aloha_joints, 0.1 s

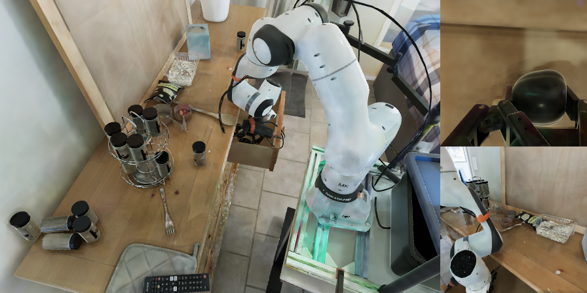R joints -25 45 -11 -126 79 154 -29, 376 -264 63, 20 24 -95, 96 16 24, 56. Camera 169 579 1074, 24 -60 -77, -93 -37 0
[-0.430, 0.787, -0.187, -2.199, 1.375, 2.687, -0.500, 0.64]

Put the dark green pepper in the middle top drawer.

[-0.451, 0.804, -0.165, -2.180, 1.425, 2.687, -0.546, 0.80]
